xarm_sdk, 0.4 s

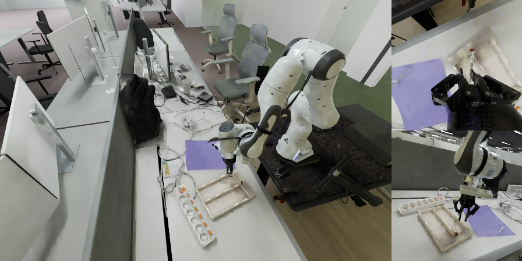R 414 54 76, -17 11 -98, 44 90 2, 28. Camera 746 550 931, -18 -71 -68, -97 25 -1
arm.set_servo_cartesian([414.4, 53.6, 76.5, 178.6, -11.4, 154.0])
arm.set_gripper_position(269)

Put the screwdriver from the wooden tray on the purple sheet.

arm.set_servo_cartesian([416.3, 74.7, 76.5, 179.9, -12.8, 158.6])
arm.set_gripper_position(262)
